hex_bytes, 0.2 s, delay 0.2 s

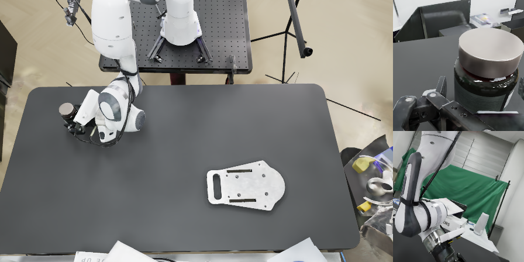R -508 1047 605, -90 35 25, 27 0 96, 88. Camera 1102, 0 89 46, 100 0 0

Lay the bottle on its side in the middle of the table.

80080080080080080073D
